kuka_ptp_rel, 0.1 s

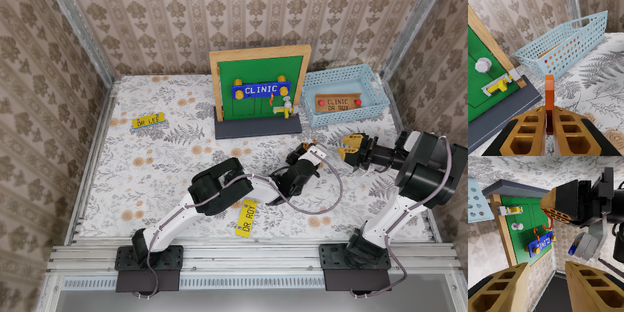R joints -30 104 56 -60 -80 78, 309 -294 144, 44 88 -18, -88 47 12, 38. L joints -67 141 85 44 -42 13, 350 -200 73, 91 -38 -17, -42 -83 -36, 5. Camera -181 22 950, 49 3 -87, 0 -100 -3

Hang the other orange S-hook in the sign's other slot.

R: GRIP(38.5)
L: PTP_REL {A1 0.91, A2 -1.00, A3 -1.51, A4 0.90, A5 -0.98, A6 -0.96}
L: GRIP(0.0)
